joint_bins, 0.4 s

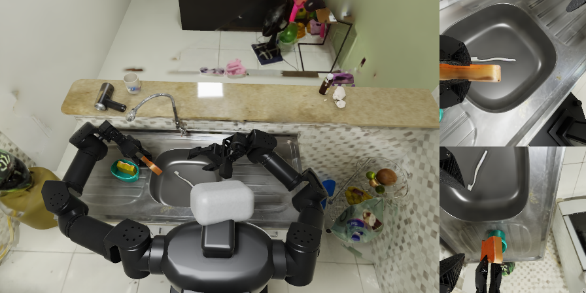R joints -60 -24 55 -91 18 -34 63, 433 124 322, 0 76 -66, 6 65 75, 92. L joints -68 68 -62 -76 13 -37 -89, 454 339 287, -5 -42 -91, -72 64 -26, 16. Camera -172 -10 1349, 57 2 -82, 4 -100 0

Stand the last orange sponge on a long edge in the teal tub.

128 128 128 128 128 128 128 255 120 142 123 130 86 172 121 31
